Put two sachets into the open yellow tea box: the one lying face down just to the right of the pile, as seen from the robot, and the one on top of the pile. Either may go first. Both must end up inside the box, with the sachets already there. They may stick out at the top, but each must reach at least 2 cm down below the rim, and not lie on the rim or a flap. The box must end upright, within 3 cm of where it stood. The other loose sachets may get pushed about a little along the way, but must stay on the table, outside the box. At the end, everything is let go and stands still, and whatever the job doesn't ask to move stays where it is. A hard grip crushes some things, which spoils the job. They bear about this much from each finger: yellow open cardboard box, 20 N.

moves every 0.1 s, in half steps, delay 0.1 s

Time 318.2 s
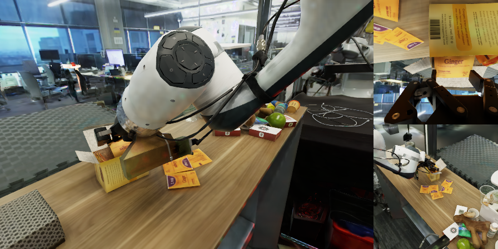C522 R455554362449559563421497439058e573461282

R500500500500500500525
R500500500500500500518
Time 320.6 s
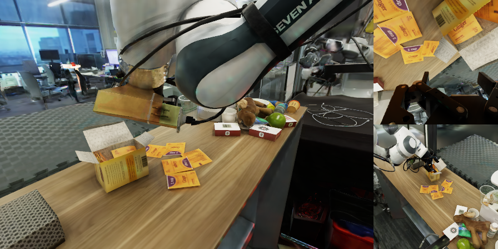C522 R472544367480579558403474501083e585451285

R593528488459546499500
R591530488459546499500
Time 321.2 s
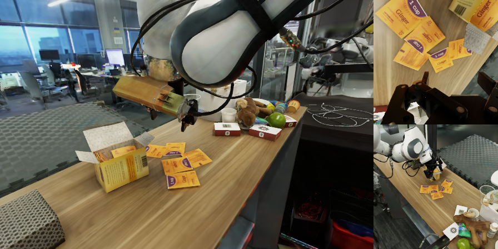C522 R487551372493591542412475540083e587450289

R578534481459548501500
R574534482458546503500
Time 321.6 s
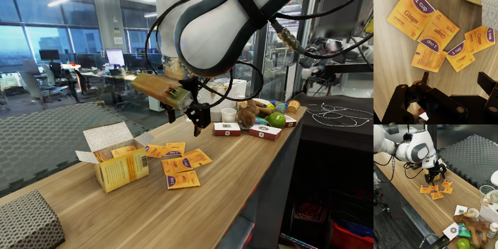C522 R497556375499596527425481563083e589450292

R551532481465538502500
R540528478469532501500
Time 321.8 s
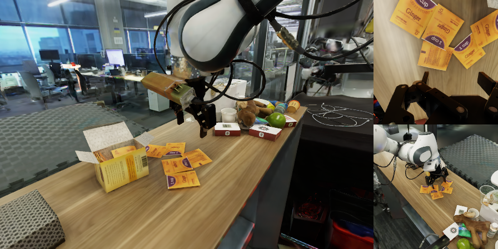C522 R502558376500598520433485573083e590450294

R525522473475522501500
R517518471477518501500
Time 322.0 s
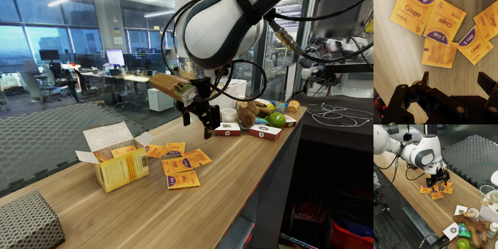C522 R506560377500599515439488578083e590451296

R512516472477516501500
R512514472477514501500
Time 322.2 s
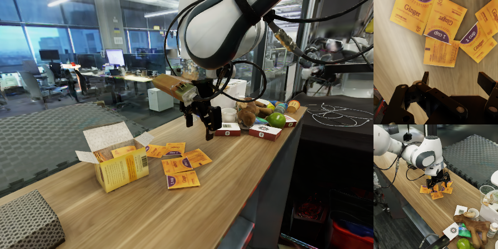C522 R507561377500599512443490581083e591451296

R514514476480514500500
R514514476480514500500
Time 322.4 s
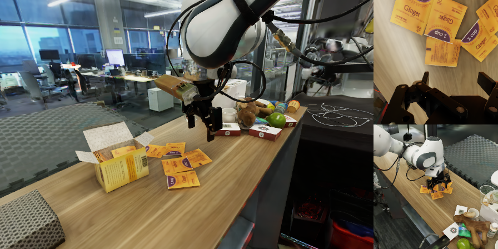C522 R508562377500600510446492584083e591451297

R514514474480514500500
R510512474480512500500
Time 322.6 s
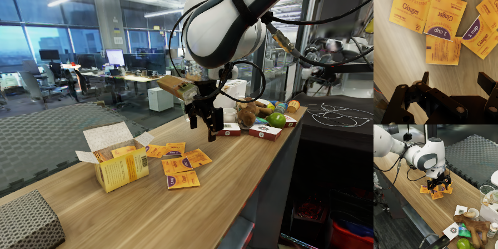C522 R509563378500600508449493586083e591452298

R506508473484508500500
R500504471485504501500
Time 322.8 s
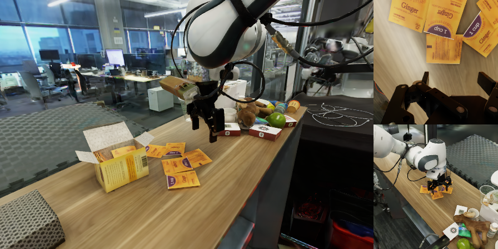C522 R510564378500600506451495587083e591452299

R497502469485502501500
R495500466488500499500
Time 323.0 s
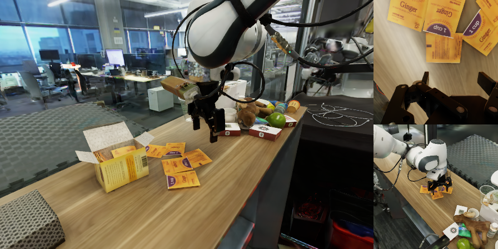C522 R511564378500600505452495588083e591452299

R497500469488500499500
R497500475490500500500
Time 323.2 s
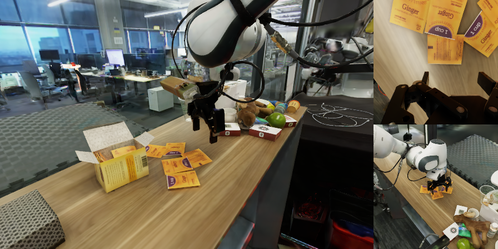C522 R510564377500600504452497588083e591452299

R500498484492500500500
R501498494
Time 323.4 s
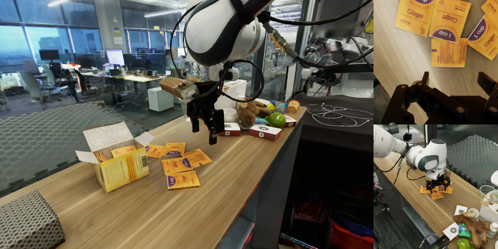C522 R510564375500600501453499588083e591452299

R502498498
hold
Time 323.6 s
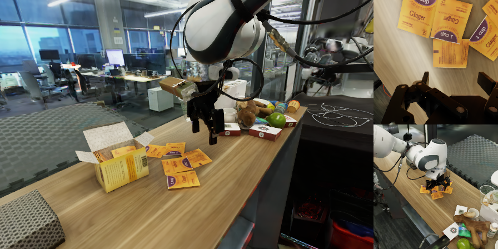C522 R510564374500600499453501588083e591452299

hold
hold
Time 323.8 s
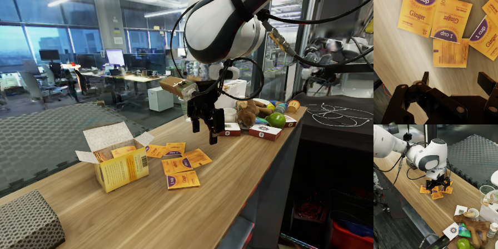C522 R510564374500600499453501588083e591452299

hold
R502524500
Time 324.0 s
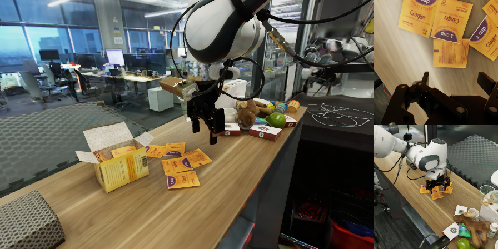C522 R510564374500600499453501588083e591452299

R502544502
R501558504
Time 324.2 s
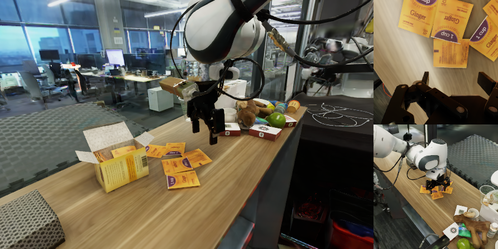C522 R510565374500600499452501588083e591452300

R501562506
R498548508
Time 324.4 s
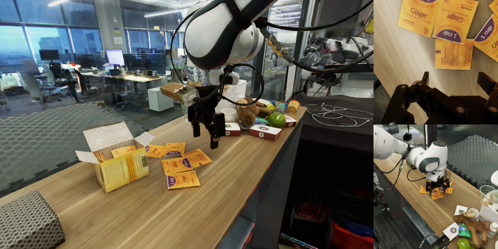C522 R511569374502600498452503588083e590454300

R496540507505500503500
R494530507505500505500
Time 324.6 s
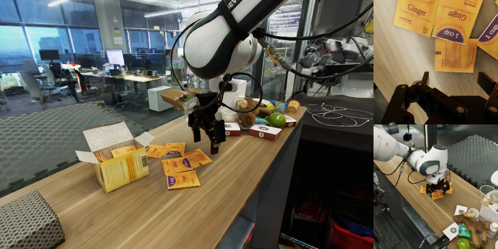C522 R511572374502600498452503588083e589455301

R494526507505500505500
R497526505505500505500
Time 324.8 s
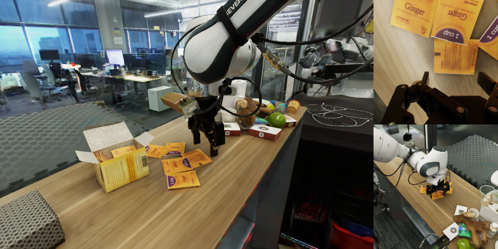C522 R511574374502600498452503588083e588456302

R497524503505500503500
R499524504
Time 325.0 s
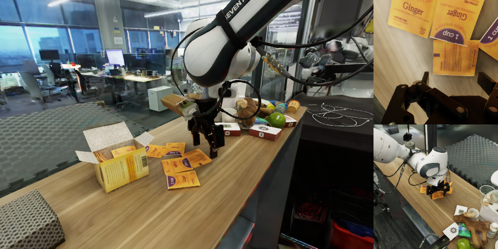C522 R511576374502600498452502588083e587457302

R500524502
R499522504
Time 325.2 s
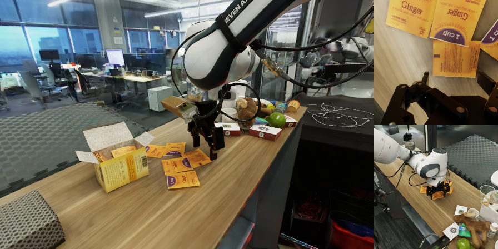C522 R511577374502600498452502588083e587457302

R499516504
R499512504
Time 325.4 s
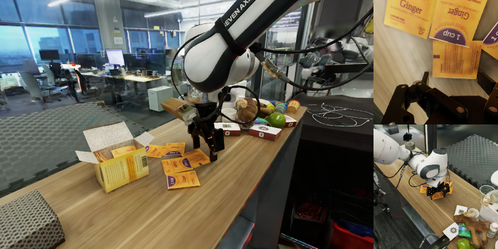C522 R511578374502600498452502588083e587458302

R498508502
R498506502
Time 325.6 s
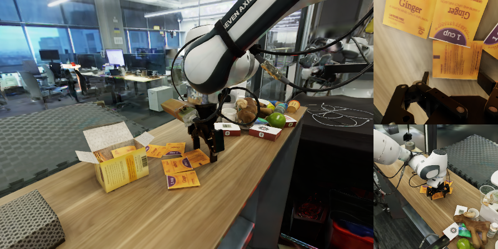C522 R511579375502600499452502588083e586458303

R500504500
hold
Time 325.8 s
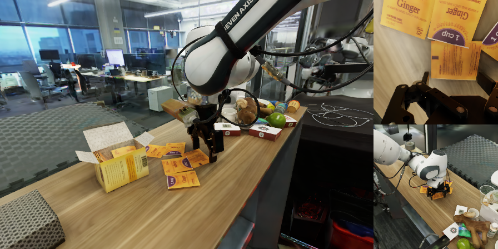C522 R510579375501600499452501588083e586458303

hold
R502498498
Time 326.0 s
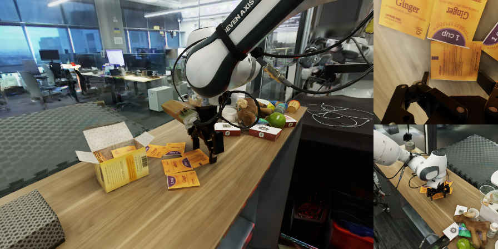C522 R510580375500600500452500588083e586458303

R502496498
R502496498
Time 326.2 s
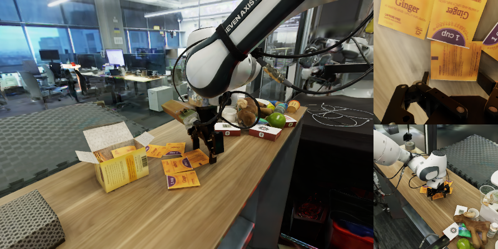C522 R510580375500600500452500588083e586458303

R502496498
R502496498
R502496498
R502494498500500500460
R502492498500500500460
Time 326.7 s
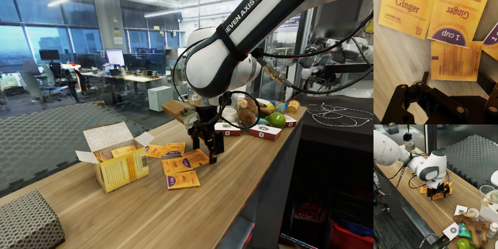C522 R510580375500600500452500588082e587458302

R502494498500500500460
R502500498498500500460
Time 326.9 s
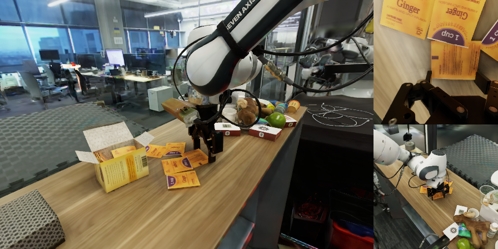C522 R510579375500600500452500588073e587457302

R511490505505500487460
R520478511514500474460
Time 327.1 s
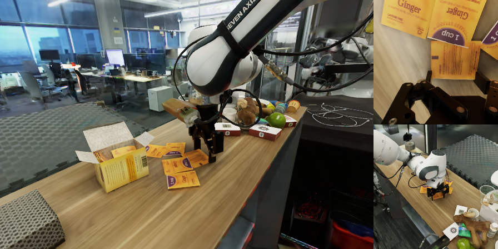C522 R511579375500600500452500588073e587457302

R528468514519500463490
R529460517522502456490
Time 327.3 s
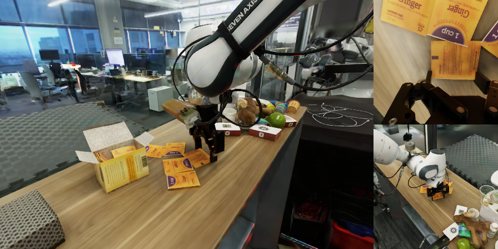C522 R512578375505600503451499587073e586457301

R526458522523502454490
R524458528525504454490
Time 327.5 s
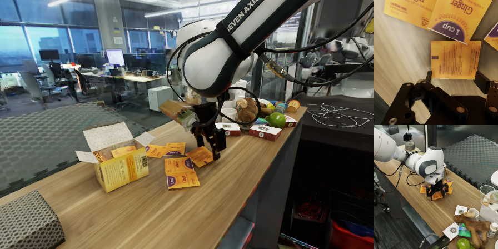C522 R515575375514599508451500587073e585457298

R518446531526488465490
R509434533526472477490
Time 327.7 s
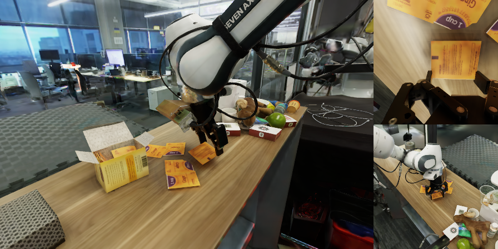C522 R517571375524596514450500587073e584456296

R496424526524460485490
R490410516521454488490
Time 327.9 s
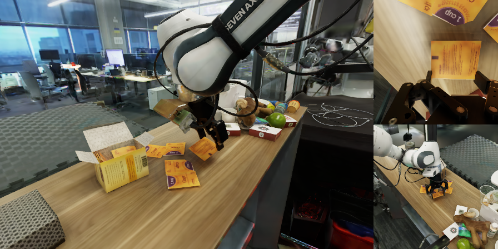C522 R516568377527594522444497583073e583456294

R479408503520448492490
R470410495520446494490
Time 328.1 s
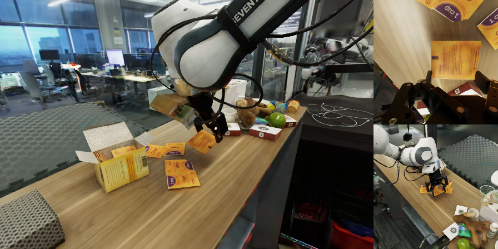C522 R515562378527592530435495576073e585454292

R459422489520444494490
R452432487520444494490
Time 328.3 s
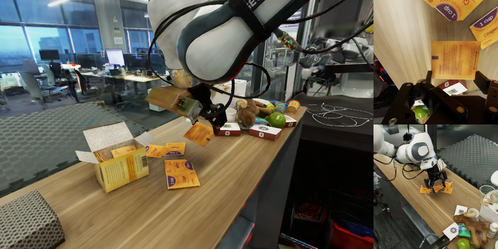C522 R511555378523590538425491566073e587450289

R444442485520444492490
R438448486518444492490
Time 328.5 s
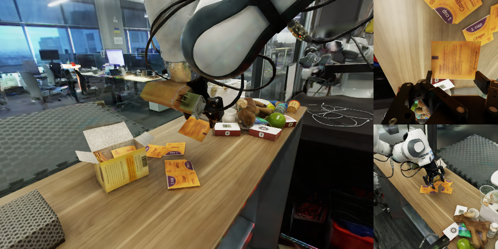C522 R507550376518588545417489554073e589448287

R431456487518444492490
R427458486520444492490
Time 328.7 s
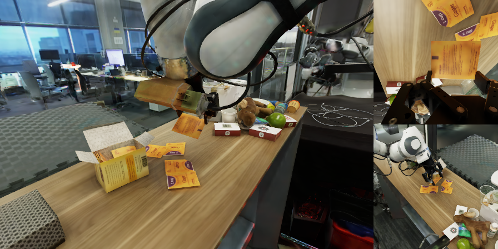C522 R502547374512585551410488542073e590447285

R425464485520444494490
R424466483520444494490
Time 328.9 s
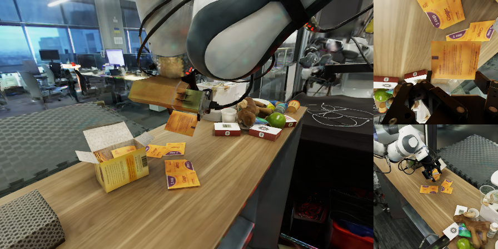C522 R496544373505583556405487528073e590446284

R422470482520444492490
R420470482520444492490
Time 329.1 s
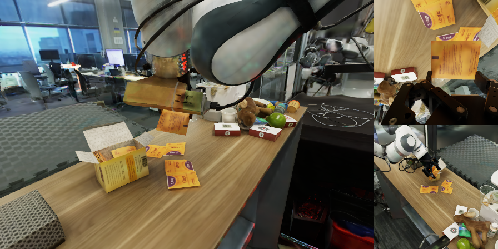C522 R490542371498580560402487514073e590446283

R418474482520444492490
R416476481520444492490
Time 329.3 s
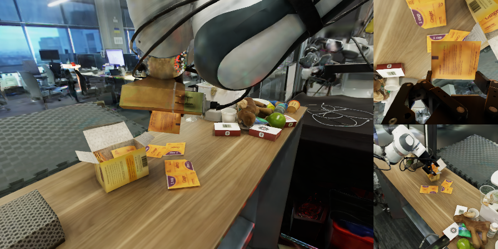C522 R484540369490577562401487499073e590446282

R414480483522446493490
R411486484522446493490
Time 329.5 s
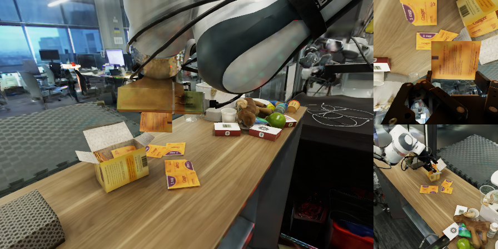C522 R478538366481575564402488485073e590446282

R407494485522446493490
R407502487522446493490
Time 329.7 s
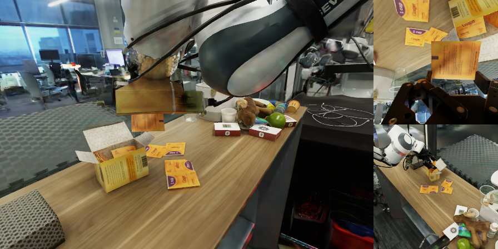C522 R472536364473572564405490471073e590446282

R426504500518460494490
R429510507518466494490
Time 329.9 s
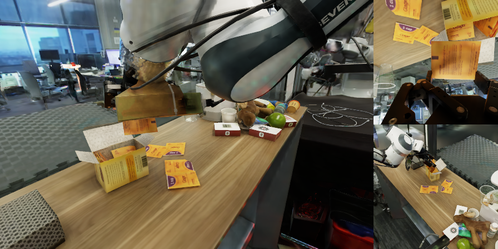C522 R467536361465570562409492459073e589447282

R432512511518468494490
R431514513519468496490
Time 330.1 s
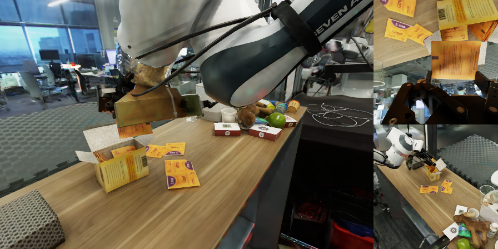C522 R464537359461569561413494451073e587448282

R439516515517474496490
R450520520515482497490
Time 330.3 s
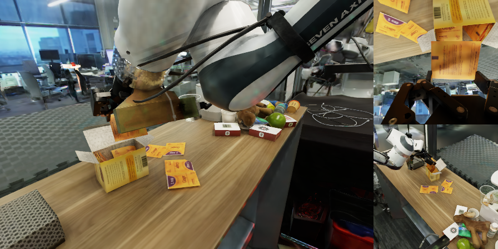C522 R461538358457568560417495445073e586449283

R458520521513488497490
R464520523511490498490
